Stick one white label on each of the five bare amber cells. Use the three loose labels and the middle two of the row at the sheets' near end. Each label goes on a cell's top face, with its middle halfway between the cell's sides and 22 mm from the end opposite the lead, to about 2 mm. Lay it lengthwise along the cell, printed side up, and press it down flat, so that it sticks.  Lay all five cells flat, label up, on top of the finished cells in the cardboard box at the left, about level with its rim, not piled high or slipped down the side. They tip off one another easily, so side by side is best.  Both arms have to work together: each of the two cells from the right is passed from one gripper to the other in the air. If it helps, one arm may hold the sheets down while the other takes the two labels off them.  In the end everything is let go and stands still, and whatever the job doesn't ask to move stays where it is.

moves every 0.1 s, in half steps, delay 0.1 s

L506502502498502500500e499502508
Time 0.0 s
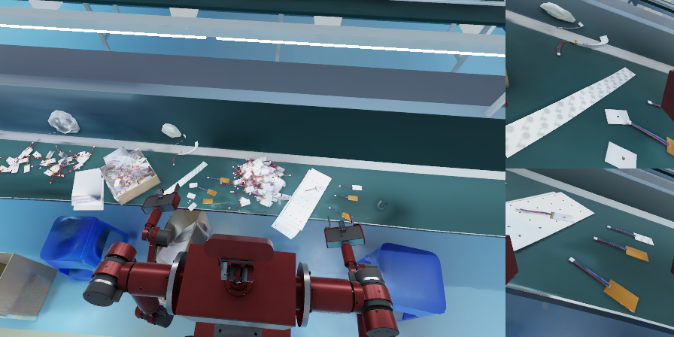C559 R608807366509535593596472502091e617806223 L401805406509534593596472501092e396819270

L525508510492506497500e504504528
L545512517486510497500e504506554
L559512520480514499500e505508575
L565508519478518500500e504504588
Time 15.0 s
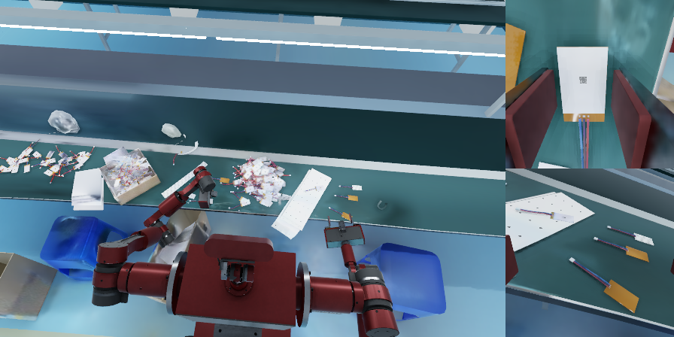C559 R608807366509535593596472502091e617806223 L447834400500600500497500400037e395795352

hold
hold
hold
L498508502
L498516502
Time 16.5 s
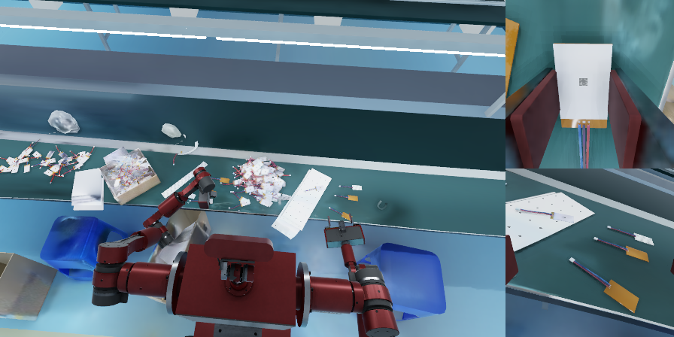C559 R608807366509535593596472502091e617806223 L446836400500600500498500400027e395795352

L500472500
L500472500
L500480500
L500492500
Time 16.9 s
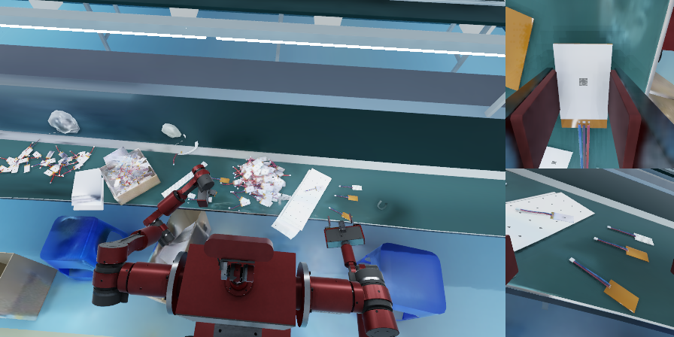C559 R608807366509535593596472502091e617806223 L445831400499600500498500400027e395794353

hold
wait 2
L496498506500498500500e498498502
L483498519500488502500e493490510
L465496536502476506500e485482519
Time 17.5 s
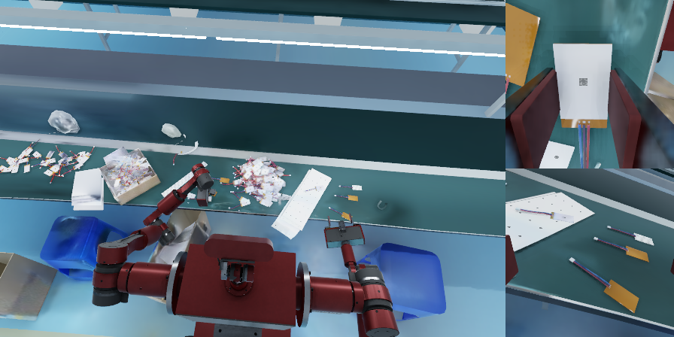C559 R608807366509535593596472502091e617806223 L445830401499600500500500400027e395793354

L448492550501464508500e476472526
L431486563501454508500e470464532
L416478574503446510500e463456535
L402470581505438510500e459448539
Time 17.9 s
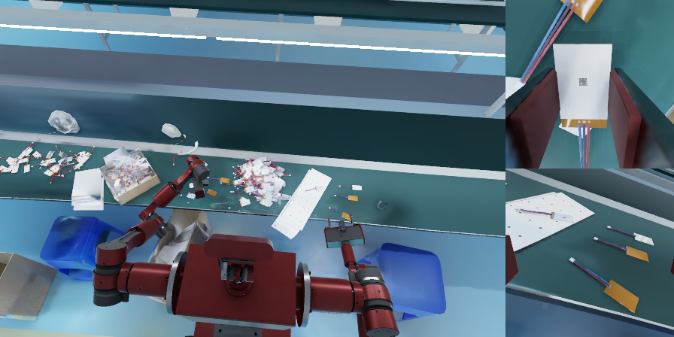C559 R608807366509535593596472502091e617806223 L432828412493600500531502405027e390787360

L390462584505430508500e455442539
L382454584508426507500e451434539
L376444579508422505500e449430534
L372438573508418503500e450426532
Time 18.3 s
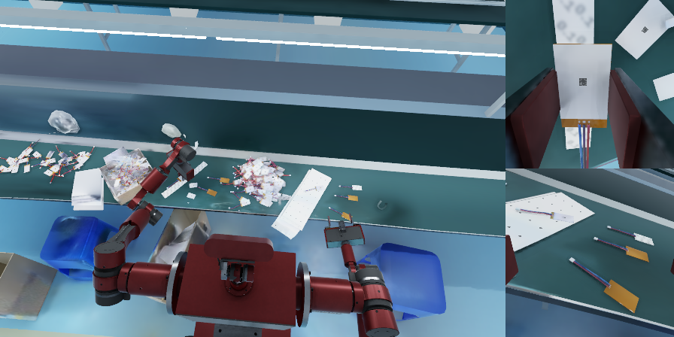C559 R608807366509535593596472502091e617806223 L408820430487599499576509436027e380774368

L373434565510418501500e450424526
L374432555508420499500e448426520
L381430544508424497500e451426517
L389430534508428495500e453430511
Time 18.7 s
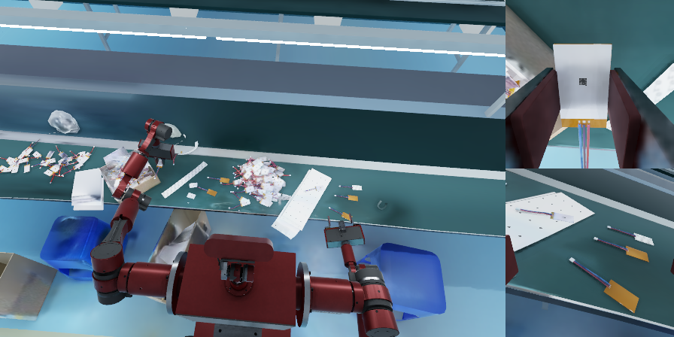C559 R608807366509535593596472502091e617806223 L381806443489599497599511494027e370758373

L398436525509432493500e457436507
L411442518507438490500e462444503
L427452513505448492500e470448502
L443460508504460494500e474460500
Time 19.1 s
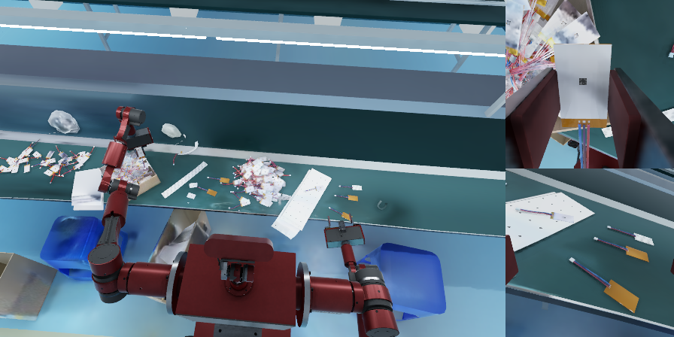C559 R608807366509535593596472502091e617806223 L360793448496600499590505544027e361745375

L458470503502470494500e480472499
L476482502502482496500e490484499
L492494501e496496500
hold
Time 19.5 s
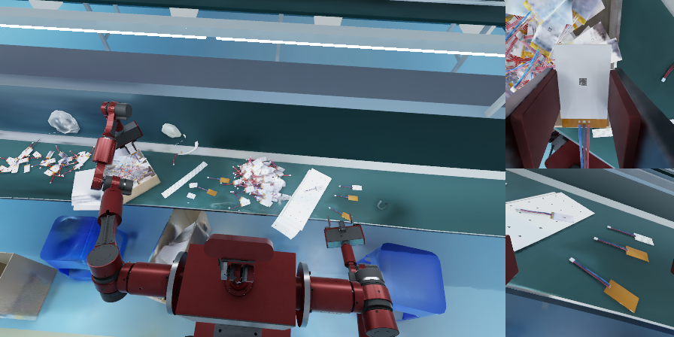C559 R608807366509535593596472502091e617806223 L352788448499600500580501560027e357739374

hold
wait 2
L500548502e502524496
L500640502e505570484
L498658496e503578480
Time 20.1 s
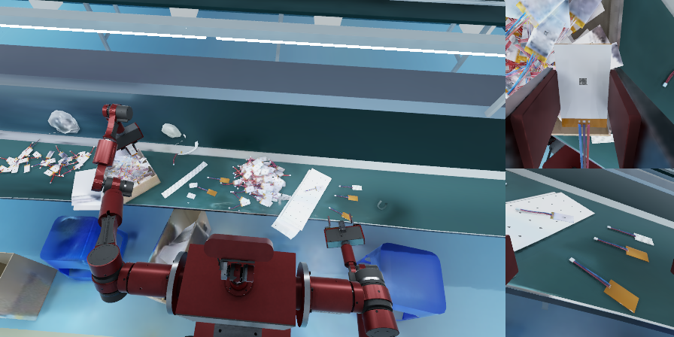C559 R608807366509535593596472502091e617806223 L352796449499600501579500561027e357742374

L501582492e503538488
L500516498
hold
hold
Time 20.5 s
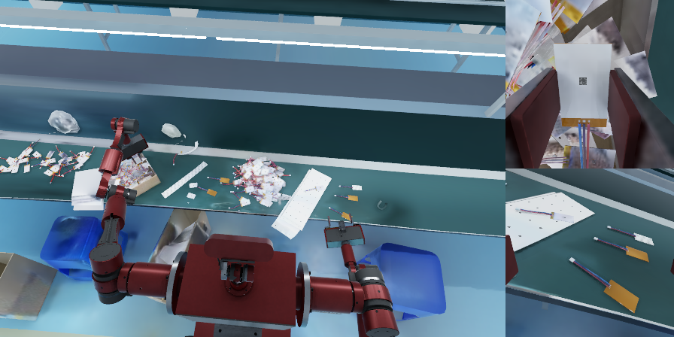C559 R608807366509535593596472502091e617806223 L352812448499600500579501561027e358751371

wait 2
L500508500
L500516500
L500512500
L500510498
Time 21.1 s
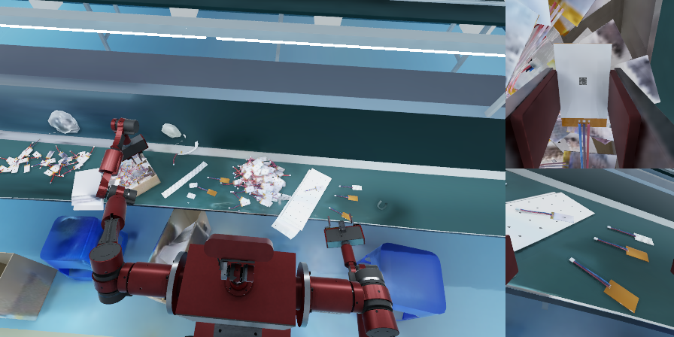C559 R608807366509535593596472502091e617806223 L351813449499600501579500561027e358752371

L500512500
L500508500500500500514
L500500500500500500506
hold
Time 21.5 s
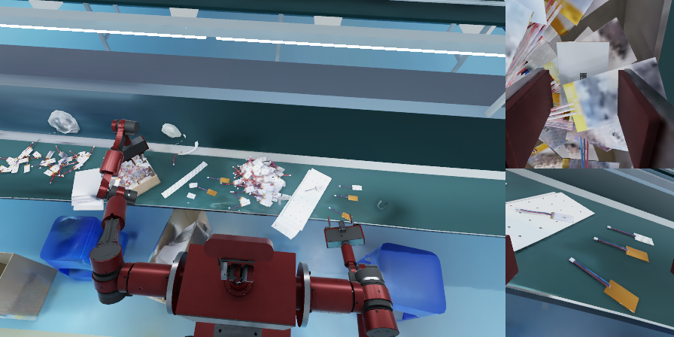C559 R608807366509535593596472502091e617806223 L351815448499600500579500561036e358753371

hold
hold
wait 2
L500490500
L500480500
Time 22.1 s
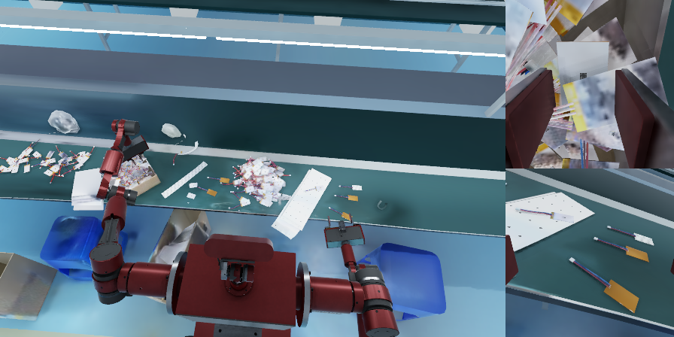C559 R608807366509535593596472502091e617806223 L351815448499600500580500561034e358752371

L500476500500500500508
L500472500500500500508
L500472500
L500484500
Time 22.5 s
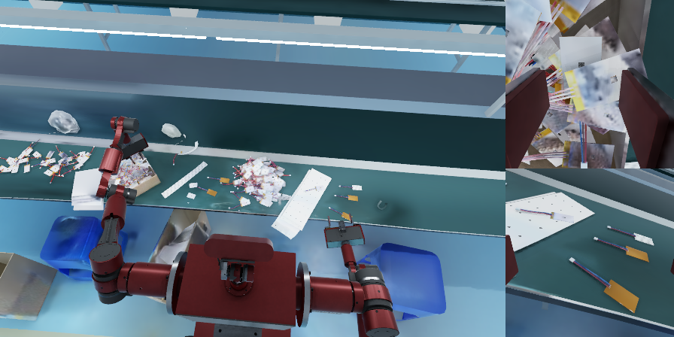C559 R608807366509535593596472502091e617806223 L352810448499600500580501560041e358751371

hold
hold
hold
L506500500500506500500e502500500
L518498499500518502500e504504500
